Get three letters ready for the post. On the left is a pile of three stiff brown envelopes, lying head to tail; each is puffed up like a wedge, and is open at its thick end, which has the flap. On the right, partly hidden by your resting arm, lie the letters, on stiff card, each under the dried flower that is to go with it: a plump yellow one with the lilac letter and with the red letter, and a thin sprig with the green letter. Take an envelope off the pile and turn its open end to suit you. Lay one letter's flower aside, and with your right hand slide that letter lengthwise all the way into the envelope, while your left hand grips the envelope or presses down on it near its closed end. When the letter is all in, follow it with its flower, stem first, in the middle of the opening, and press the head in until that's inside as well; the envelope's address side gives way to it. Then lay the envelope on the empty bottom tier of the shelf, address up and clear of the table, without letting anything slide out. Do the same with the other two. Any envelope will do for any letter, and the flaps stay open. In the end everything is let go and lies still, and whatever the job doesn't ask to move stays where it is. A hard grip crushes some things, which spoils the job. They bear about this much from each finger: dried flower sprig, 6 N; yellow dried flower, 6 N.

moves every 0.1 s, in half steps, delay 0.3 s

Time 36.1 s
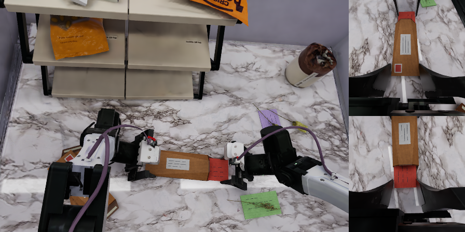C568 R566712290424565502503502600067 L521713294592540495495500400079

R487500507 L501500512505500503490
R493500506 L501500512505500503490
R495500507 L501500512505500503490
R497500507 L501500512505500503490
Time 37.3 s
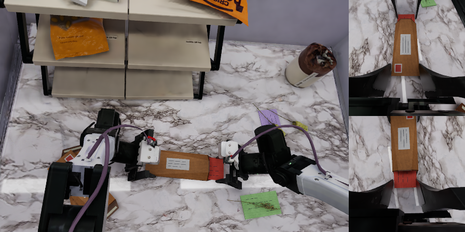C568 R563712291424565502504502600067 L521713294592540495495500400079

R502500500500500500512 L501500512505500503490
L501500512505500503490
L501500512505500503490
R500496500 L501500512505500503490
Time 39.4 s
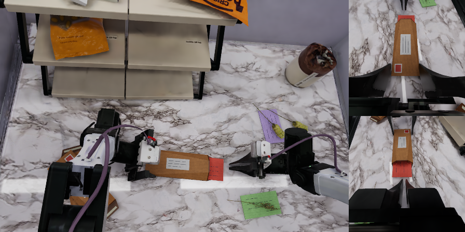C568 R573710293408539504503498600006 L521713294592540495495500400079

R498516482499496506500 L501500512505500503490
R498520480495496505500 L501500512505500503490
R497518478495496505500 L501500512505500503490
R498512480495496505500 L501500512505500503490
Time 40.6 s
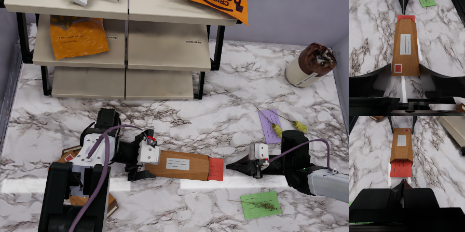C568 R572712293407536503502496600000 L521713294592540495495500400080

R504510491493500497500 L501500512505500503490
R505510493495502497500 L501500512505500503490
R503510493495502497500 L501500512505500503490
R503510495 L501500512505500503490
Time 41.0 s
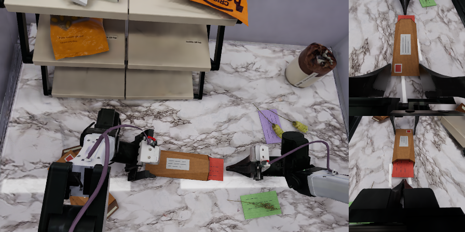C568 R572712292406535502501496600000 L521713294592540495495500400080

R494502501496502501500 L501500512
R485496505497502505500 L501500512505500503490
R475494506497502507500 L501500512505500503490
R466494506499502506500 L501500512505500503490
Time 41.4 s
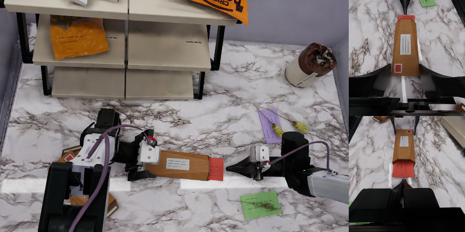C568 R572712291406535502501496600000 L521713294592540495495500400080

R461494507501502506500 L501500512505500503490
R459494511503502505500 L501500512505500503490
R462494515503504505500 L501500512505500503490
R463492517506506507500 L501500512
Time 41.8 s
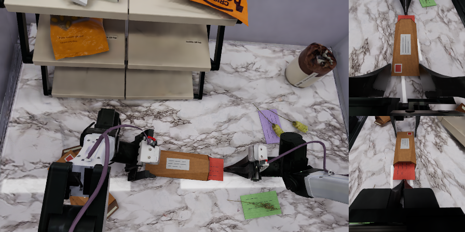C568 R569712290405532501500499600000 L521713294592540495495500400080

R461494517505506505500 L501500512505500503490
R461492517505506505500 L501500512505500503490
R461494517505506505500 L501500512505500503490
R461492517503506505500 L501500512505500503490
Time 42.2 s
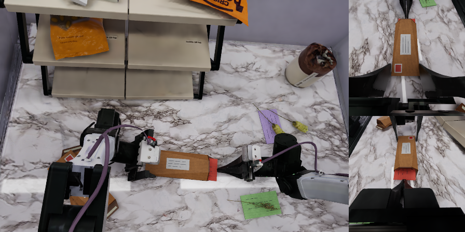C568 R564712290404529500500499600000 L521713294592540495495500400080

R467492516505504505500 L501500512
R469492517505504505500 L501500512
R470494519503506503500 L501500512
R468494520505506503500 L501500512
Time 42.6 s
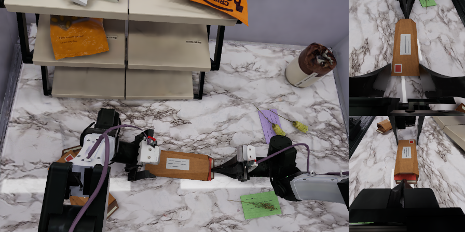C568 R559712290403526500499499600000 L521713294592540495495500400080

R471494519504506501500 L501500512
R473496518504506501500 L501500512
R473498518 L501500512
R471498517502504502500 L501500512
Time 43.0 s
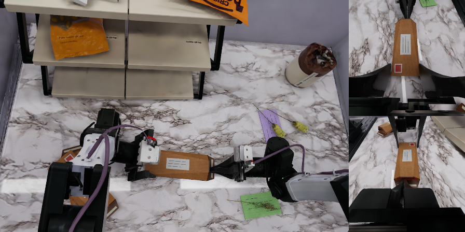C568 R557712290403524500499499600000 L521713294592540495495500400080

R471498517 L501500512
R477500517 L501500512
R481500517 L501500512
R485500516 L501500512
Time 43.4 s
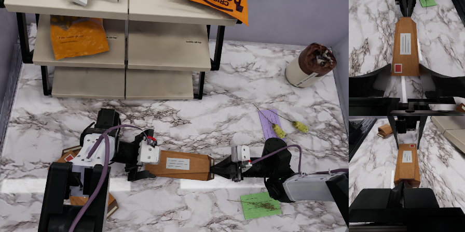C568 R555712290403523500499500600000 L521713294592540495495500400080

R485498516 L501500512
R485498516 L501500512
R485498516 L501500512
R485498516 L501500512
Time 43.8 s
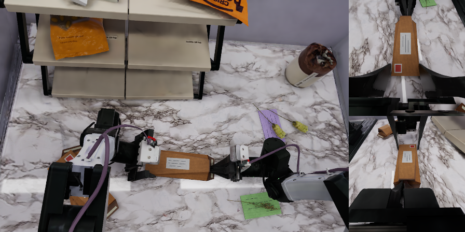C568 R555712290403523499499500600000 L521713294592540495495500400080

R485498516 L501500512505500503490
R510506506500502492500 L501500512
R534512498498500482500 L501500512
R558504495497500476514 L501500512
R582498492493502471505 L501500512
R591482494494504473506 L501500512
R587464495499504476500 L501500512
R578444501504500481506 L501500512
R572428510511498483506 L501500512
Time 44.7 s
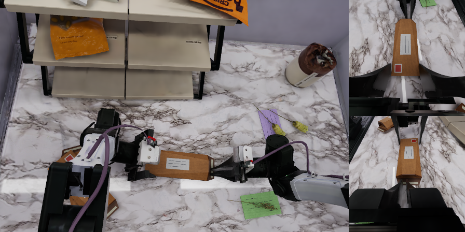C568 R563712288406534498500504600003 L521713294592540495495500400080

R571428541518502490510 L501500512
R573434561523506493508 L501500512
R573444569524510497505 L501500512
R574452573524510497508 L501500512
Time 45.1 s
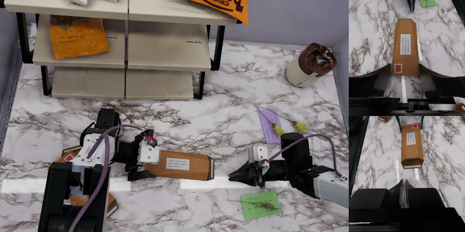C568 R576708286410544497502511599009 L521713294592540495495500400080

R572454580524512499507 L501500512
R573458586524512499505 L501500512
R555466572522508499500 L501500512
R557470571520508498507 L501500512505500503490
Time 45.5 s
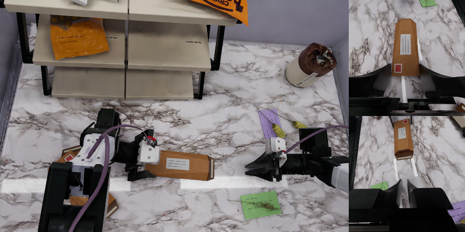C568 R588705292412547504510510599020 L521713294592540495495500400080

R560468573520510498507 L501500512505500503490
R573466586520512498506 L501500512505500503490
R563466578522512497500 L501500512505500503490
R564470576520512498507 L501500512505500503490
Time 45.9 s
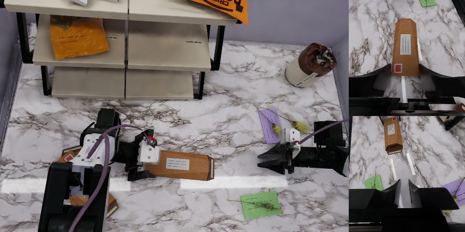C568 R596705299413548510517510598026 L521713294592540495495500400080

R566470573520512496507 L501500512505500503490
R577468585519514494505 L501500512505500503490
R569468577521512493500 L501500512505500503490
R573468576519512494507 L501500512505500503490
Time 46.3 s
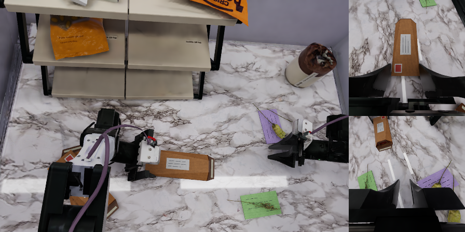C568 R606704306414549516524511597032 L521713294592540495495500400080

R572470574519512494507 L501500512505500503490
R583470584517514492505 L501500512505500503490
R572472572519512492500 L501500512505500503490
R571470568519512492507 L501500512505500503490
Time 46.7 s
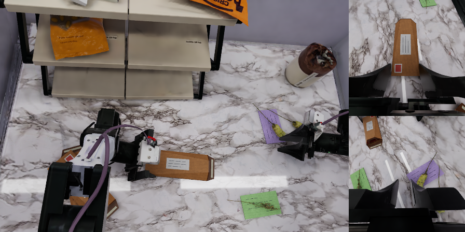C568 R615704313416550522531510594039 L521713294592540495495500400080

R564468563519510492507 L501500512505500503490
R565468567519510492505 L501500512505500503490
R562468566519508492500 L501500512505500503490
R556468559519508492500 L501500512505500503490
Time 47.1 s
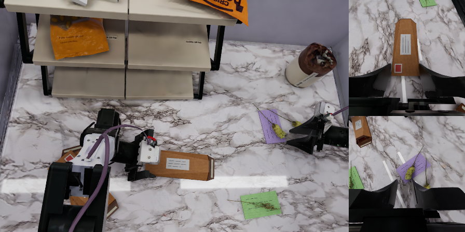C568 R625704320419552528538510592045 L521713294592540495495500400080

R539470546519504494500 L501500512505500503490
R534468543519504494500 L501500512505500503490
R533468544519504494500 L501500512505500503490
R538466549521504493500 L501500512505500503490
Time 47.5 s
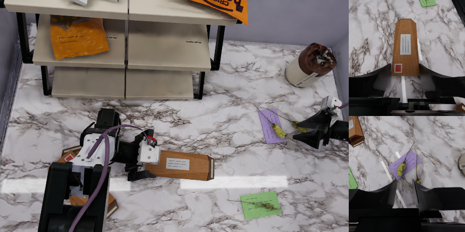C568 R631705324421553531542509590045 L521713294592540495495500400080

R540466548521504493500 L501500512505500503490
R539466546521504491500 L501500512505500503490
R537466547521504491500 L501500512505500503490
R534466543521504491500 L501500512505500503490
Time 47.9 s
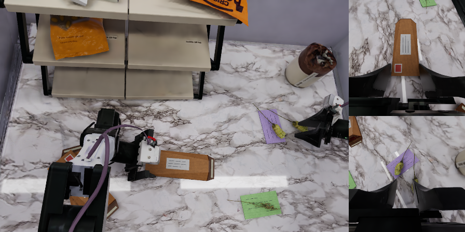C568 R633705326421553532543509590045 L521713294592540495495500400080

R530468542521502493500 L501500512505500503490
R527468537519502494500 L501500512505500503490
R525468537519502494500 L501500512505500503490
R523466536519502494500 L501500512505500503490
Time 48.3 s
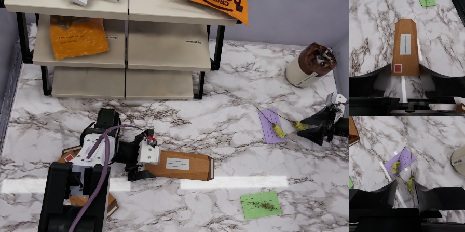C568 R634705327422553533544509589045 L521713294591540495495500400080

R523466536521502493500 L501500512505500503490
R522468532519502494500 L501500512505500503490
R516476523515500495500 L501500512505500503490
R508480517512500497500 L501500512505500503490
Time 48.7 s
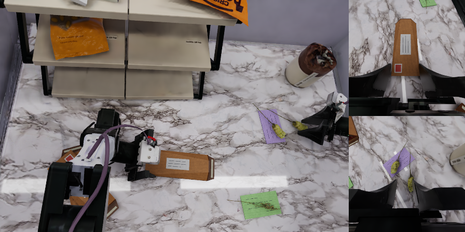C568 R636704329422553534544507589045 L521713294591540495495500400080

R502484510508498498500 L501500512505500503490
R499490504 L501500512505500503490
R498490502 L501500512505500503490
R498492500 L501500512505500503490
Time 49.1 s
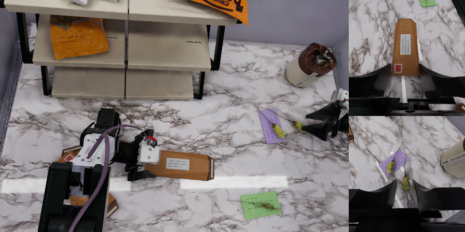C568 R638702331424553537545502589045 L521713294591540495495500400080

R498494498 L501500512505500503490
R496494499 L501500512505500503490
R496496499 L501500512505500503490
R498496498 L501500512505500503490
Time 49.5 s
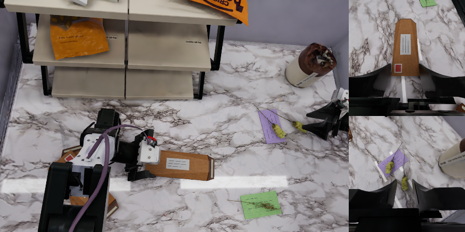C568 R638701332424553538545501589045 L521713294591540495495500400080

R498496498 L501500512505500503490
R498494498 L501500512505500503490
R498496498 L501500512505500503490
R498496498 L501500512505500503490
R498496498 L501500512505500503490
R498496498 L501500512505500503490
R498496500 L501500512505500503490
R498496500 L501500512505500503490
L501500512505500503490
L501500512505500503490
L501500512505500503490
L501500512
L501500512505500503490
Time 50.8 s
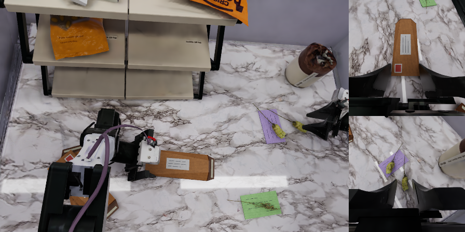C568 R638701332424553537545501590045 L521713294591540495495500400080

L501500512505500503490
R508506506502508500500 L501500512505500503490
R515510513506516499500 L501500512505500503490
R518518508506522499500 L501500512505500503490
R518528498502526500500 L501500512505500503490
R518540496500522498500 L501500512505500503490
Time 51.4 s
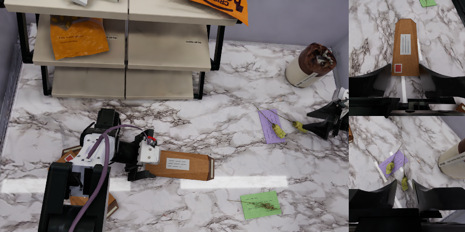C568 R638700332424552539546499589045 L521713294591540495495500400080

R516548496498516498500 L501500512505500503490
R515544501499510496500 L501500512505500503490
R515548501497508495500 L501500512505500503490
R512552499495508495500 L501500512
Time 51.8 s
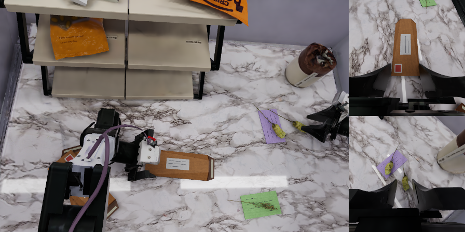C568 R638703331427550546553499585045 L521713294591540495495500400080

R512556497493506495500 L501500512505500503490
R511556493491506498500 L501500512505500503490
R508560492489506498500 L501500512505500503490
R508566488487506499500 L501500512505500503490
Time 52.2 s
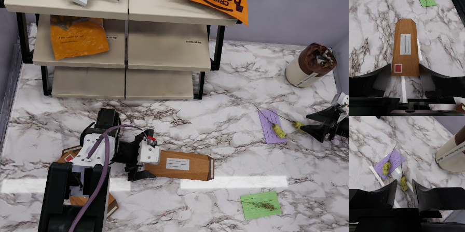C568 R639704332428549548554496584045 L521713294591540495495500400080

R507574484485506499500 L501500512
R507578484485506499500 L501500512505500503490
R507574484485506499500 L501500512505500503490
R507566486485506499500 L501500512505500503490
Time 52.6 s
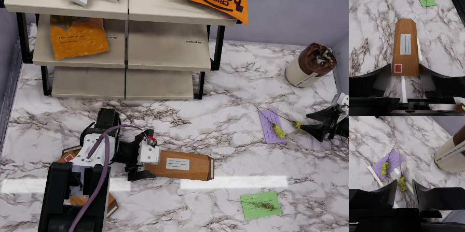C568 R639705332428549549554495584045 L521713294591540495495500400080

R507558486487506499500 L501500512505500503490
R508556488487506499500 L501500512505500503490
R507556486487506499500 L501500512505500503490
R507554486485506499500 L501500512505500503490
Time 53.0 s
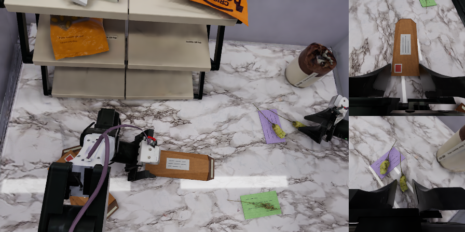C568 R639707332428549549554496584045 L521713294591540495495500400080

R507550486485504499500 L501500512
R506534490491504498500 L501500512505500503490
R505514497 L501500512505500503490
R502506498 L501500512505500503490
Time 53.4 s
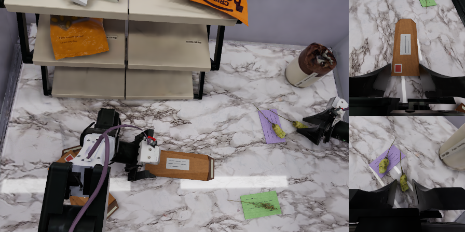C568 R639712331428551548555500583045 L521713294591540495495500400080

R501506496 L501500512505500503490
R501506496 L501500512505500503490
R501504496 L501500512505500503490
R501502496 L501500512505500503490
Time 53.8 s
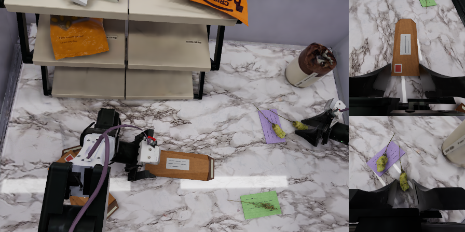C568 R640713331429551548556499583045 L521713294591540495495500400080

R501502496495500497472 L501500512505500503490
R501502496495500497472 L501500512505500503490
R501502494495500497479 L501500512505500503490
R501502494 L501500512505500503490
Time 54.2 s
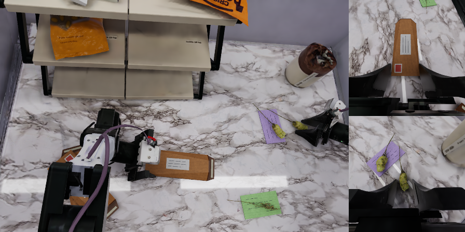C568 R640713331429551548556499583038 L521713294591540495495500400080

R501502494 L501500512505500503490
R501502494 L501500512505500503490
R501500496 L501500512505500503490
L501500512505500503490
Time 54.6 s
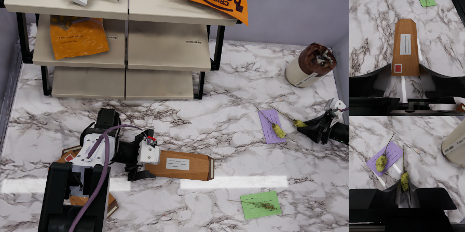C568 R640713331429551548556499583019 L521713294591540495495500400080

R496480493497500503500 L501500512505500503490
R493458487496500509500 L501500512505500503490
R491430488498498511500 L501500512505500503490
R488406491505494511500 L501500512
R472404484514486507500 L501500512505500503490
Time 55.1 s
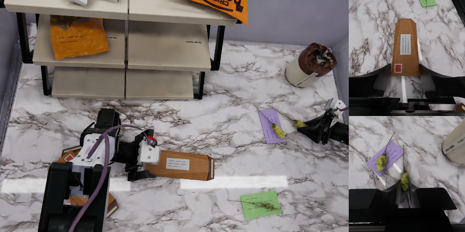C568 R640713329429553546556504583019 L521713294591540495495500400080

R458408477521476503500 L501500512505500503490
R438428461524470505500 L501500512505500503490
R425448449520466506500 L501500512505500503490
R409464441516464509500 L501500512
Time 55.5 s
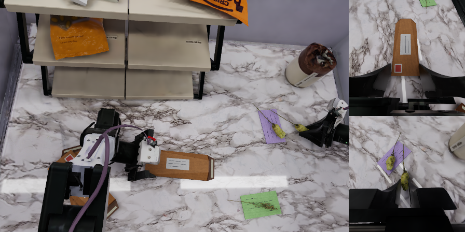C568 R638707325427554542554508584019 L521713294591540495495500400080

R423466460517470511500 L501500512
R426462462519472512500 L501500512505500503490
R428460463521472512500 L501500512505500503490
R415462452521468512500 L501500512505500503490
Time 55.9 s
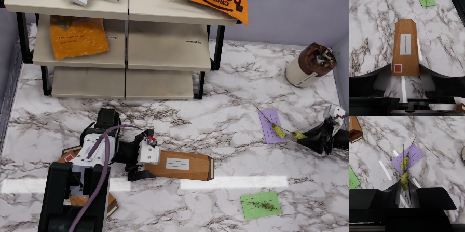C568 R629706315423556531542509590019 L521713294591540495495500400080

R427460465521472512500 L501500512505500503490
R425460466520472514500 L501500512505500503490
R426464463520474514500 L501500512505500503490
R415468450518472514500 L501500512505500503490
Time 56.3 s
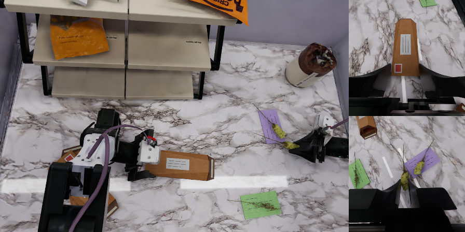C568 R621705307420556521530508595019 L521713294591540495495500400080

R428466461516476515500 L501500512505500503490
R427464465518476514500 L501500512
R429468469518476514500 L501500512
R424472462516476515500 L501500512505500503490
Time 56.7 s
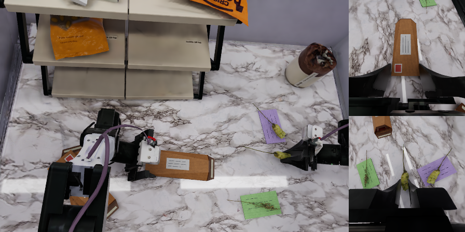C568 R612705299418556511518507598019 L521713294591540495495500400080

R437470475516482515500 L501500512505500503490
R450482489520486514500 L501500512505500503490
R461494499521490512500 L501500512505500503490
R460502503523490511500 L501500512505500503490
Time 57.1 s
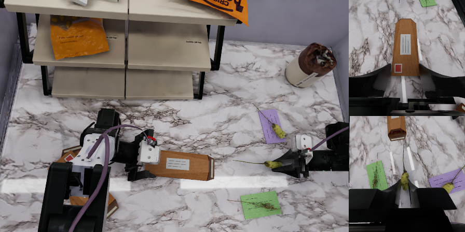C568 R604705292417556502507507600019 L521713294591540495495500400080

R465494510523492511500 L501500512505500503490
R473492516521494512500 L501500512505500503490
R480492519517498512500 L501500512505500503490
R481496515515498511500 L501500512505500503490
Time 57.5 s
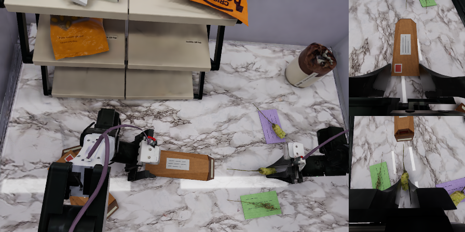C568 R600708288417556499503505600019 L521713294591540495495500400080

R481500508511498512500 L501500512505500503490
R481502506509498512500 L501500512505500503490
R481504506509498510500 L501500512505500503490
R481504506509498510500 L501500512505500503490
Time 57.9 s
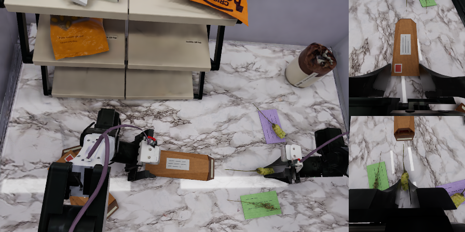C568 R600709289417556501502502600019 L521713294591540495495500400080

R481502506507498511500 L501500512505500503490
R479498509507498511500 L501500512505500503490
R481496508507498511500 L501500512505500503490
R481494508507498511500 L501500512505500503490
